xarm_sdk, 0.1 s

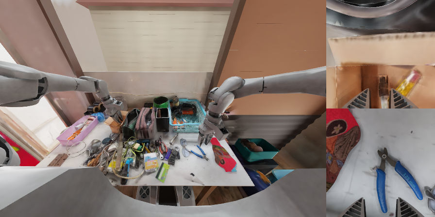R 141 -235 63, 0 0 -100, -30 96 0, 41. L 366 389 58, 14 -11 -98, -97 16 -16, 24. Base. Camera -231 26 579, 84 0 -55, 0 -100 1
right.set_servo_cartesian([141.4, -234.9, 63.4, 179.9, -0.1, -162.8])
right.set_gripper_position(287)
left.set_servo_cartesian([365.8, 389.2, 57.6, -170.9, -4.9, -100.3])
left.set_gripper_position(169)
base.move(0.0, 0.0, 0.0)

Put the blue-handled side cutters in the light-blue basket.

right.set_servo_cartesian([135.8, -238.4, 49.5, 180.1, 0.2, -162.4])
right.set_gripper_position(200)
left.set_servo_cartesian([357.7, 386.6, 86.4, -171.4, -5.6, -100.6])
left.set_gripper_position(178)
base.move(-0.1, 0.0, 0.0)
